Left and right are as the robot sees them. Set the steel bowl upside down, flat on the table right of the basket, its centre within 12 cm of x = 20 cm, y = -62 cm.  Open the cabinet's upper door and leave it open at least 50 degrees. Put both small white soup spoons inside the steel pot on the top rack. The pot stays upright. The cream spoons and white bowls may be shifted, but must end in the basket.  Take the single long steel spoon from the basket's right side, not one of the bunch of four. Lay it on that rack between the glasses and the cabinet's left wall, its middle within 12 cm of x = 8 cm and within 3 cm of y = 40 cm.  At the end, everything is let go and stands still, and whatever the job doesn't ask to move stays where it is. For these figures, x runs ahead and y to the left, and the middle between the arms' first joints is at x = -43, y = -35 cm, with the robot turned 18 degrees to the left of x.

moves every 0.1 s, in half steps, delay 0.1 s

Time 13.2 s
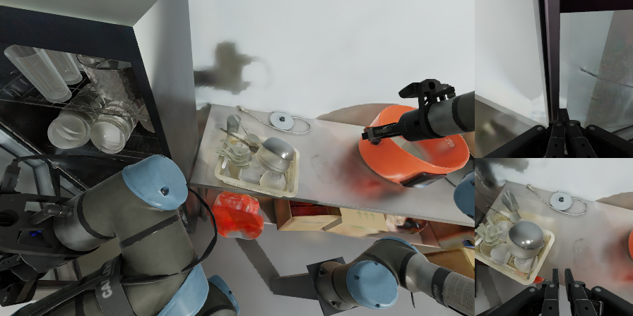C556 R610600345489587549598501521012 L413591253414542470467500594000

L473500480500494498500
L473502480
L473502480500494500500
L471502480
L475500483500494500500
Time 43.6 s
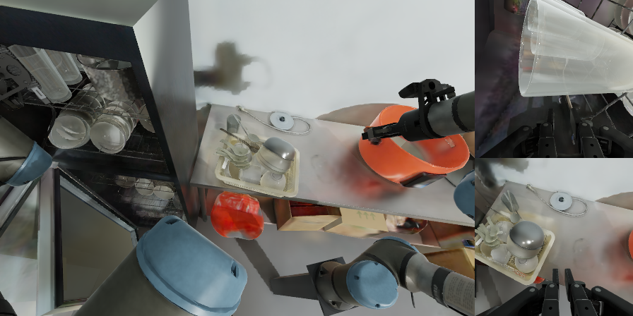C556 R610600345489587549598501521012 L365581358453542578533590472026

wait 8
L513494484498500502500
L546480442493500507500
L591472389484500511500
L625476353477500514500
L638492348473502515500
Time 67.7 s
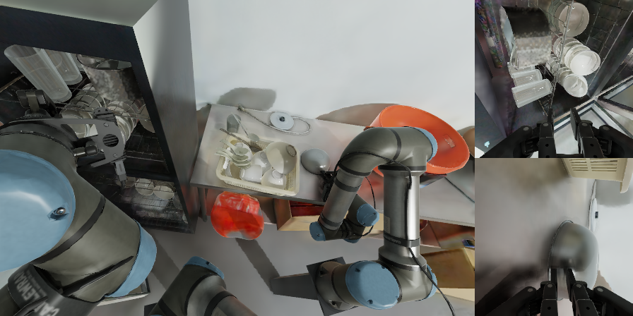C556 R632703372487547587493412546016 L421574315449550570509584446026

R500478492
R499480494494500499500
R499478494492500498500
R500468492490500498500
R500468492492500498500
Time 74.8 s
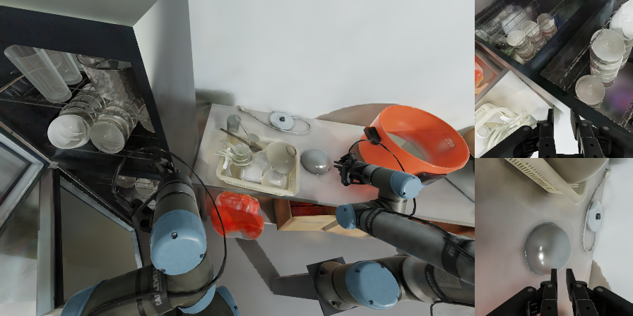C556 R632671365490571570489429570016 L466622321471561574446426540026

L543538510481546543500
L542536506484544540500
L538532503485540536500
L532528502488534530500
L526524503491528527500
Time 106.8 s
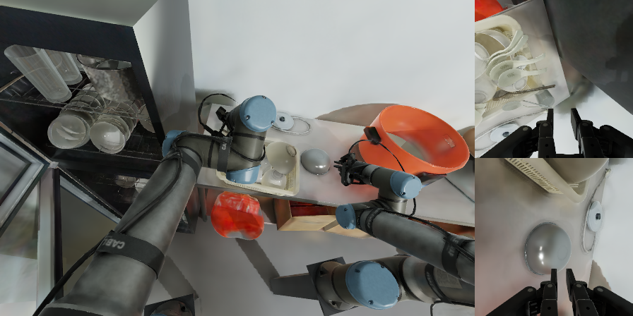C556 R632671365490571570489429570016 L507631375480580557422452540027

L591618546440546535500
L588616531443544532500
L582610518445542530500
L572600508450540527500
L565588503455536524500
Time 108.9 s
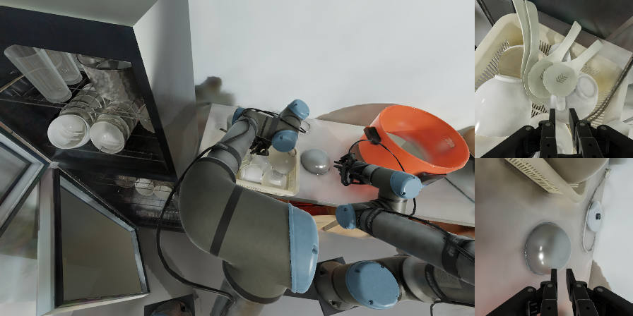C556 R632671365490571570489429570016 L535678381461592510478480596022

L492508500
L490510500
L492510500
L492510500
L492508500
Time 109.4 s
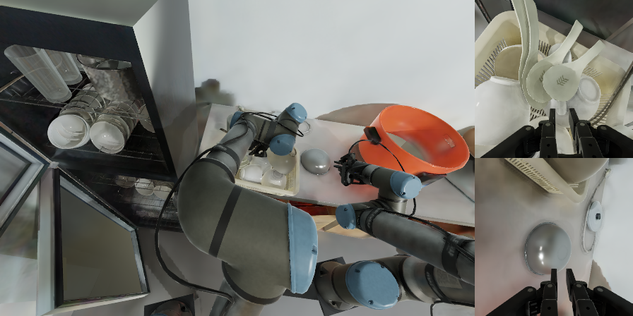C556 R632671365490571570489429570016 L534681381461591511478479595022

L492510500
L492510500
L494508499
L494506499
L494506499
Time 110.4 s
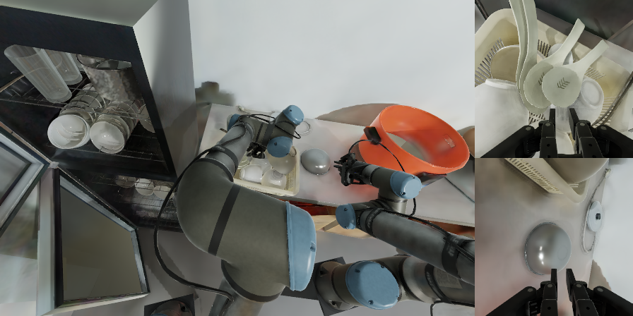C556 R632671365490571570489429570016 L532683382461591511478479595022

L496506499
L496506501
L496506499
L494508499
L494506499
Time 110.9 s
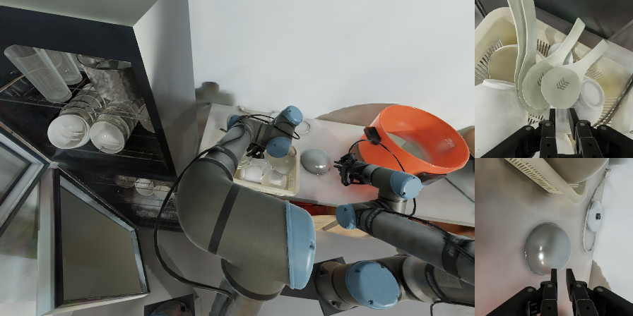C556 R632671365490571570489429570016 L532684382461591511478479595022

L494504501
L496504501
L496504499
L498504500500500500478
L498502498500500500478
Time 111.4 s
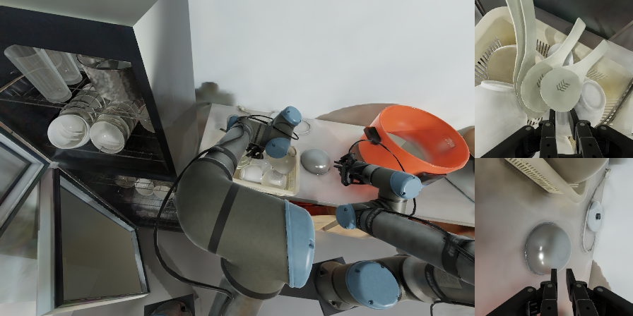C556 R632671365490571570489429570016 L531685382461591511478479595022

L498500500500500500479
L498500500500500500485
L500498500500500500485
L500498500500500500485
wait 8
L504496501500500498490
L510494502501500496490
L518486503502500492490
L522480504502500488490
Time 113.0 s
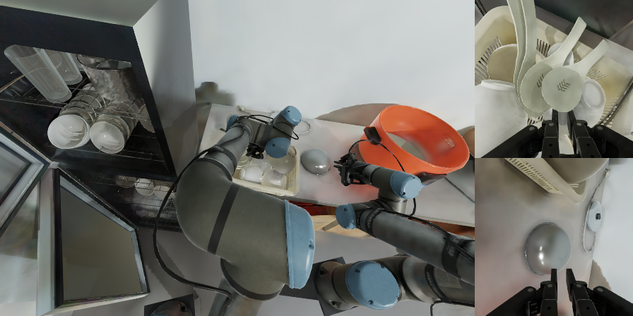C556 R632671365490571570489429570016 L531685382461592511478479595016

L522480504502500488490
L520480504503500486490
L522478504503500486490
L522474504505500485490
L518482502502500488490
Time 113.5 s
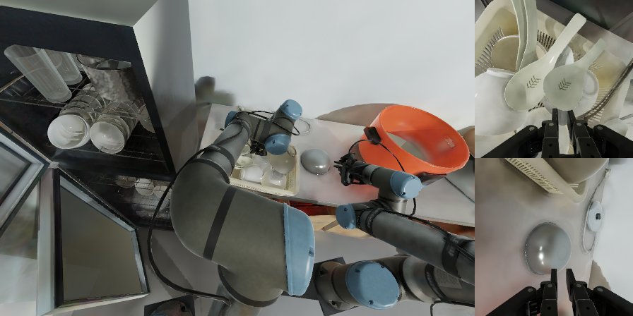C556 R632671365490571570489429570016 L536679383471595513476479595016

L518480503505500485490
L520482502504500480490
L524476505507500477490
L516486501503500486490
L516486501503500486490
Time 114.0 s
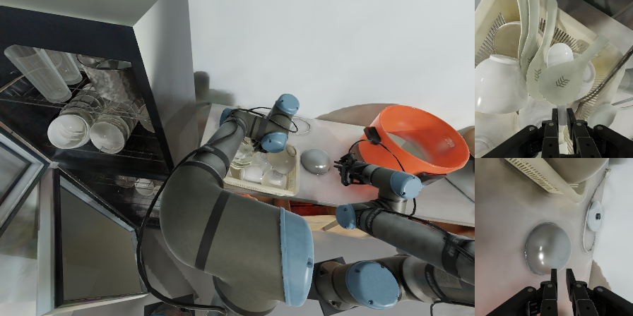C556 R632671365490571570489429570016 L541674384484597517472479594016

L518484502503500482490
L522478502505500476490
L522478502506502479490
L522478502506502479490
L520482502506500481490
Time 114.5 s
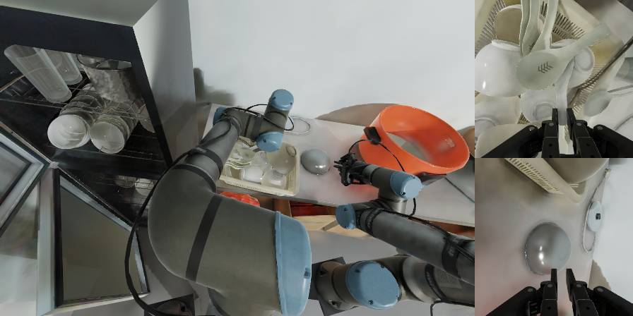C556 R632671365490571570489429570016 L544670384497598520470480593016

L518480500503500484490
L520480500502500488490
L520478500502500488490
L516476499502500492490
L513472498
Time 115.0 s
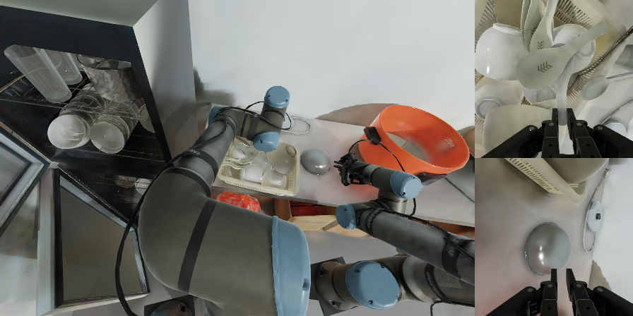C556 R632671365490571570489429570016 L549665385510597523468481593016

L513470496
L515468497
L513478496500500498490
L509478496
L507476493
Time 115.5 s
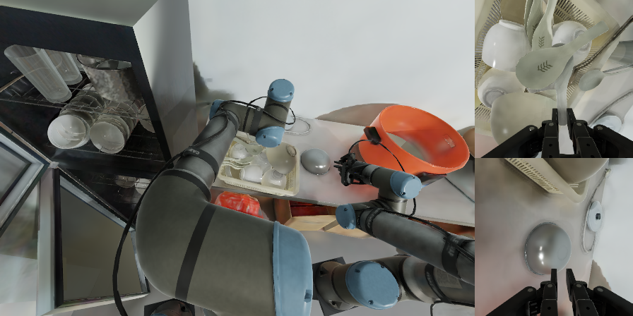C556 R632671365490571570489429570016 L551659384511597523467481593016

L506470491
L506468489
L506468489
L508468491
L507476493
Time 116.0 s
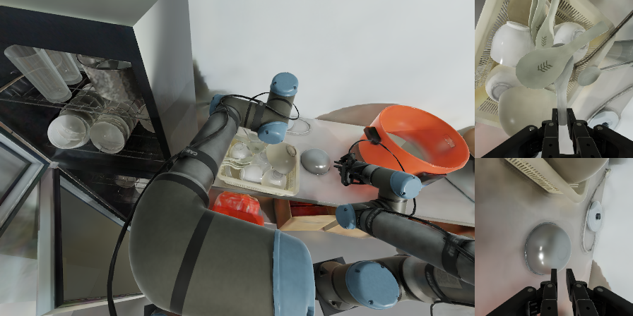C556 R632671365490571570489429570016 L552652383511597523467481593016

L505486495
L503496496
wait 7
L498514500
L494524499
L493532496
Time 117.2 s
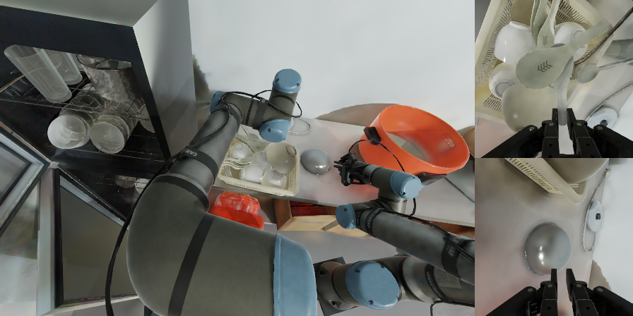C556 R632671365490571570489429570016 L553650382511597523467481593016

L489532496
L489534496
L486534497
L486534497
L488524498
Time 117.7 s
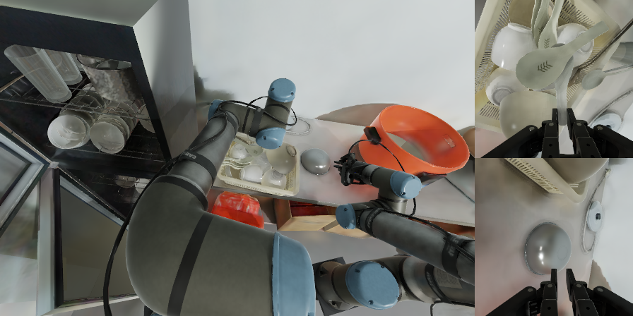C556 R632671365490571570489429570016 L551657381511597524467481593016

L491526496
L491528496500500498490
L489536496
L490530498
L490526498503498496490
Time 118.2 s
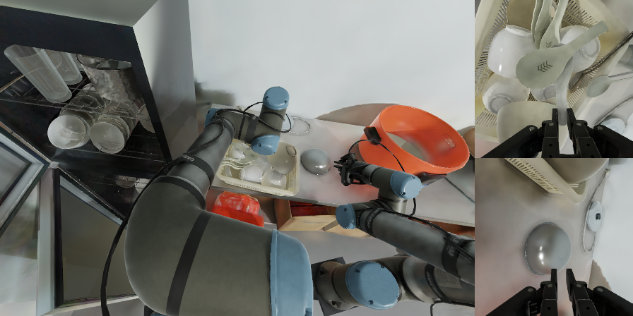C556 R632671365490571570489429570016 L549662380512596524467481593016

L491530496505498493490
L487524493519492487490
L489510496528486483490
L485500495535480478490
L486496497533480478490
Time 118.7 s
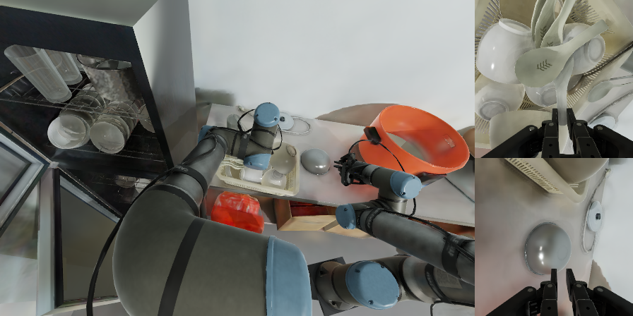C556 R632671365490571570489429570016 L547667379517593534462475589016

L485490495533480478490
L487490495531478478490
L487488493529476475490
L491488496529476475490
L491488494527476477490
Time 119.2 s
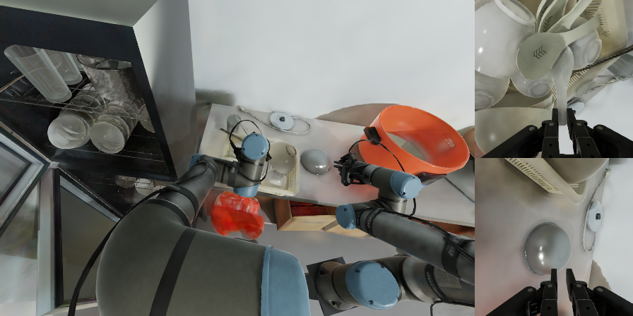C556 R632671365490571570489429570016 L545665379525577559442462573016

L491490496525478476490
L499492496521478478490
L504492501520478480490
L513490505515478485490
L519486506513482488490
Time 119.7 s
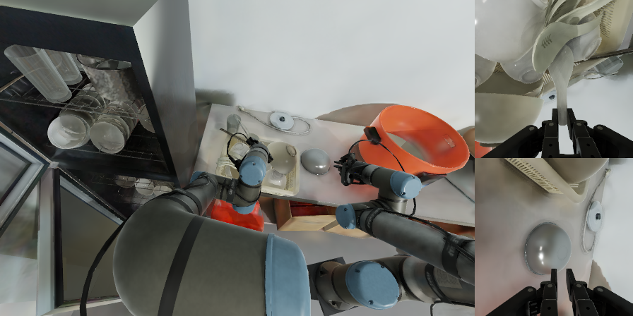C556 R632671365490571570489429570016 L544661378524557579423462551016

L519488506508488491490
L517484507505492495490
L515480507503496496490
L517474507
L513474507503498496490
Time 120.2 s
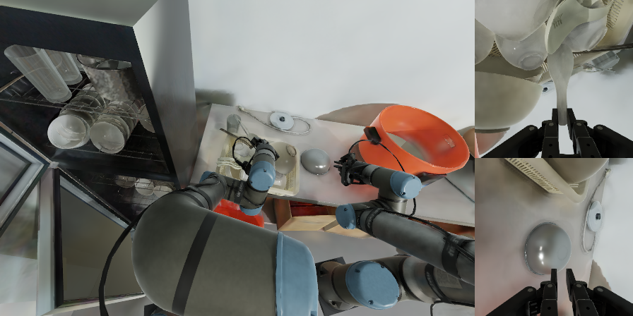C556 R632671365490571570489429570016 L548658380520552583417464543016

L511472506
L509470504
L509466504
L507466504
L506472503
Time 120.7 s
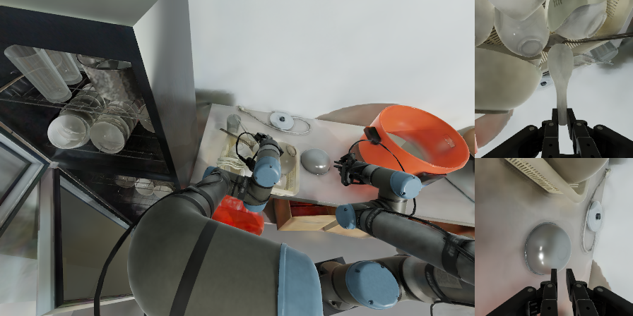C556 R632671365490571570489429570016 L550652381520551584416465542016

L504484501
L502494500
hold
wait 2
L488490498500496498490
L458464488504488491490
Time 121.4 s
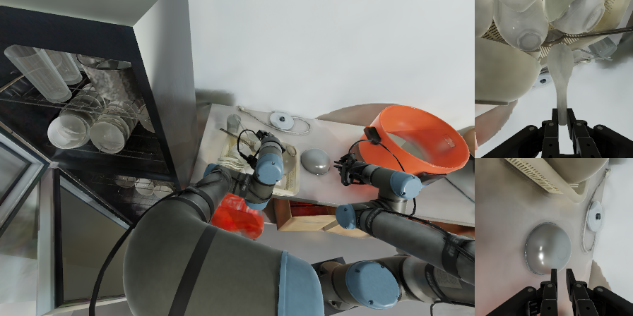C556 R632671365490571570489429570016 L551648381520551584416465541016

L414428473508476479490
L369394452515464466490
L339372428521454457490
L318364399526448450490
L311368373531446445490
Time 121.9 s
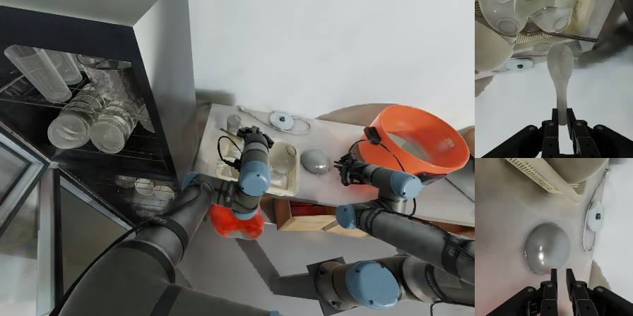C556 R632671365490571570489429570016 L527628371509538592403483517016

L313380351536446440490
L325398333541450439490
L345420325542454441490
L367444327541460447490
L393464340540464453490
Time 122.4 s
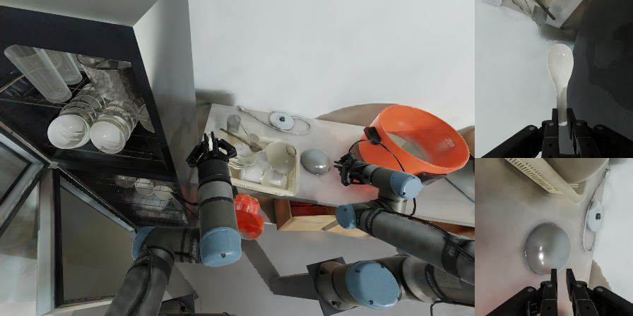C556 R632671365490571570489429570016 L488604336483512598407529480016

L419480364536472460490
L445492395530480471490
L468498435518488481490
L485502471508494491490
L495502493
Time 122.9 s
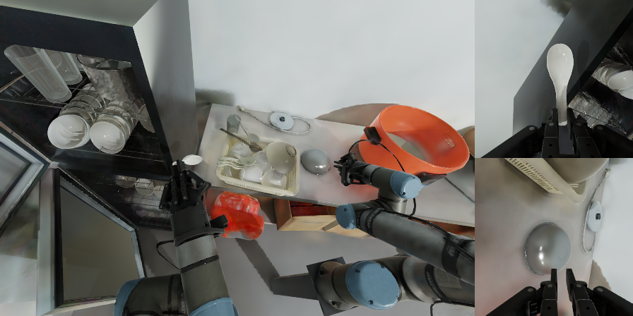C556 R632671365490571570489429570016 L473600311466496594422557474016

hold
hold
hold
L484494499505496497490
L444472493517484485490
L391444483536470470490
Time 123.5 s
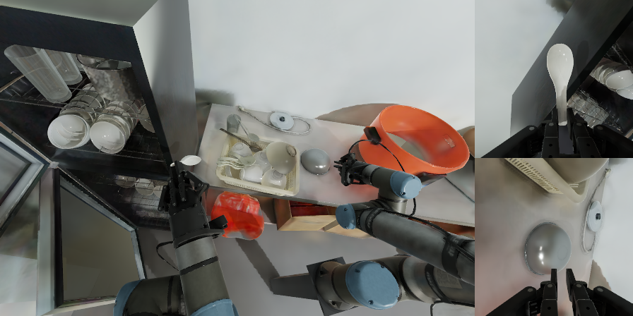C556 R632671365490571570489429570016 L471599311464494593423559474016

L358424468552460463490
L350418452558460464490
L374428447552466474490
L415450457538476485490
L463476479520490494490
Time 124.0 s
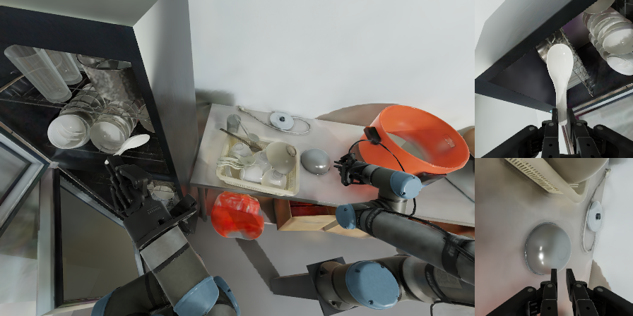C556 R632671365490571570489429570016 L444586303439476575446582482016

L491494494504498499490
hold
hold
hold
L498492508504502499490
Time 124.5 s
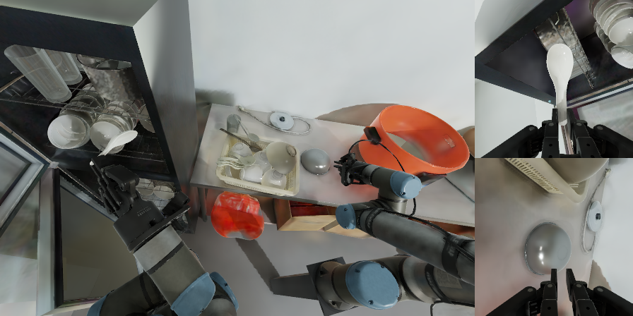C556 R632671365490571570489429570016 L440583301435472571449585486016

L495472526513508498490
L488444553525518497490
L481420574533526496490
L472412590537534497490
L465416597537540499490
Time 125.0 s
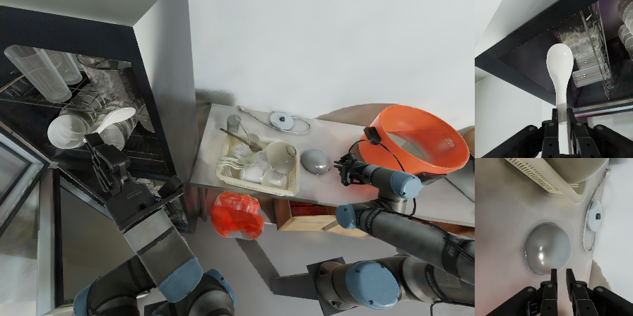C556 R632671365490571570489429570016 L438572310443462573450586506016

L457432595535544501490
L452450588528546501490
L450474578520542502490
L451492562512536502490
L461506545508528502490
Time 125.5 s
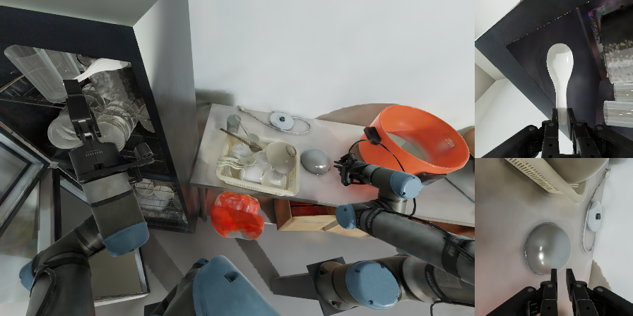C556 R632671365490571570489429570016 L429560329466445577457581539016

L472508527504518501490
L487506514502508500490
L495500503
hold
hold
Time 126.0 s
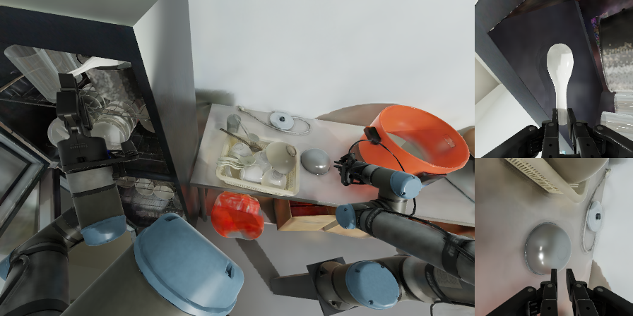C556 R632671365490571570489429570016 L423561335477443579462580547016

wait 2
L500498502
L496496507495496503490
L491496515491492506490
L485494524484488509490
L482494531481484513490
L481494537477482516490
L480496541473480521490
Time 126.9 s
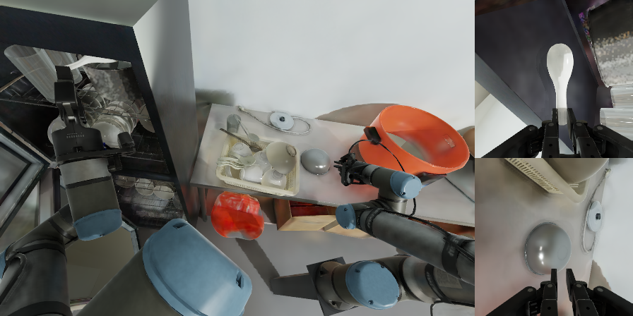C556 R632671365490571570489429570016 L420560339474449582453581535016

L479496545469480522490
L481496547464480526490
L483498548462480527490
L486502548461482531490
L491504547461484531490
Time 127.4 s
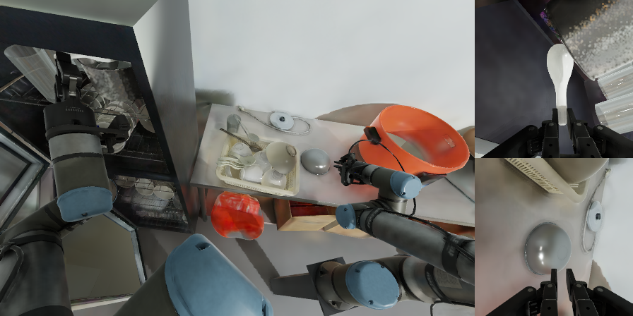C556 R632671365490571570489429570016 L415560350468466589435576505016

L493506544461488533490
L498506540461490533490
L501510537461492531490
L506510534464494530490
L507510528468496526490
